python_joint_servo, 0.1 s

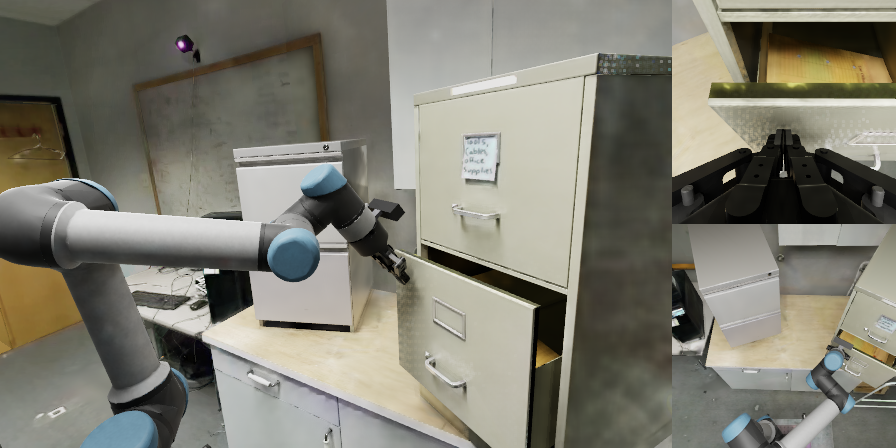R joints -229 -99 109 -136 -79 -15, 491 -293 387, 51 -31 -80, -52 -86 0, 1. Camera -190 -596 690, 80 55 -23, 55 -83 -8
arm.servo_j([-3.999, -1.723, 1.906, -2.372, -1.383, -0.254])
arm.gripper.move(0.001)

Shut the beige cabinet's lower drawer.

arm.servo_j([-3.985, -1.663, 1.872, -2.443, -1.381, -0.233])
arm.gripper.move(0.000)
